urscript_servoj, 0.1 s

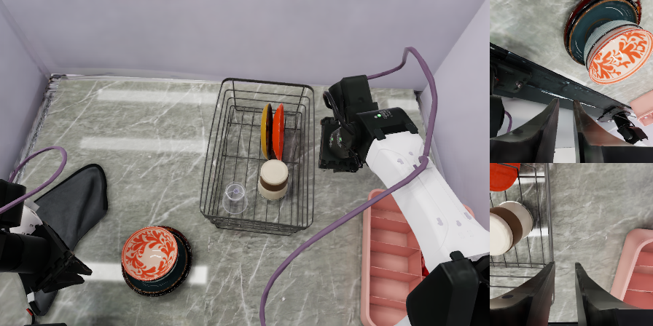R joints 14 99 89 -55 7 16, 380 -221 177, 44 -1 -90, -6 -100 -2, 24. L joints 5 55 55 -80 13 -43, 136 255 172, 19 -21 -96, 69 -67 28, 18. Camera 4 -38 827, 49 0 -87, 3 -100 2
servoj([0.2400, 1.7360, 1.5563, -0.9667, 0.1205, 0.2783]) # right
rq_move(185) # right
servoj([0.0796, 0.9622, 0.9522, -1.3986, 0.2243, -0.7458]) # left
rq_move(201) # left

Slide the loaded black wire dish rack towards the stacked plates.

servoj([0.2350, 1.7213, 1.5323, -1.0024, 0.1244, 0.2717]) # right
rq_move(186) # right
